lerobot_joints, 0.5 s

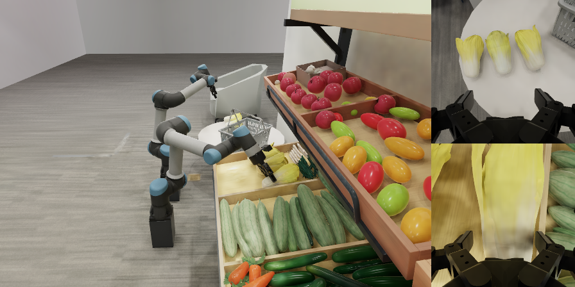R joints -220 -82 82 -130 -85 -50, 624 -575 319, 54 -35 -77, 6 -89 45, 85. L joints -133 -77 62 -97 -105 49, 400 775 348, 43 8 -90, -7 -99 -12, 85. Camera 304 -1731 1091, 3 90 -44, 100 -4 0
{"right_j1.pos": -220.0, "right_j2.pos": -82.1, "right_j3.pos": 82.0, "right_j4.pos": -129.7, "right_j5.pos": -85.4, "right_j6.pos": -49.8, "right_grip.pos": 100, "left_j1.pos": -133.3, "left_j2.pos": -76.5, "left_j3.pos": 62.4, "left_j4.pos": -96.8, "left_j5.pos": -104.8, "left_j6.pos": 49.0, "left_grip.pos": 100}

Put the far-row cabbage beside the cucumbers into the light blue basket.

{"right_j1.pos": -219.7, "right_j2.pos": -80.9, "right_j3.pos": 81.7, "right_j4.pos": -130.7, "right_j5.pos": -85.6, "right_j6.pos": -49.5, "right_grip.pos": 100, "left_j1.pos": -133.3, "left_j2.pos": -76.5, "left_j3.pos": 62.4, "left_j4.pos": -96.8, "left_j5.pos": -104.8, "left_j6.pos": 49.0, "left_grip.pos": 100}
